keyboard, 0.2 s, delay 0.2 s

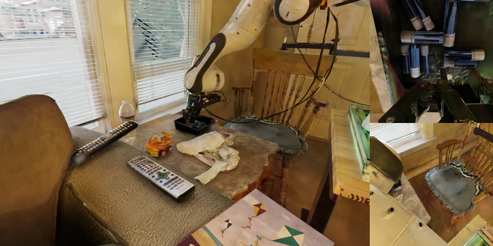R 32 427 991, -15 98 14, -66 1 -75, 36. Camera 460, 0 40 92, 100 -1 0

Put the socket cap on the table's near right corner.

-
